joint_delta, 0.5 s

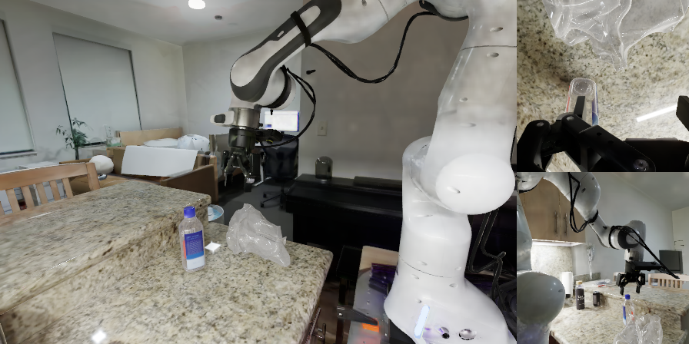R joints 8 -15 -13 -140 11 127 -76, 455 -2 106, 3 20 -98, -91 40 5, 88. Camera 115 544 315, 43 -87 -24, -90 -44 -1

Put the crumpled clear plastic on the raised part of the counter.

R503568424531563498221501
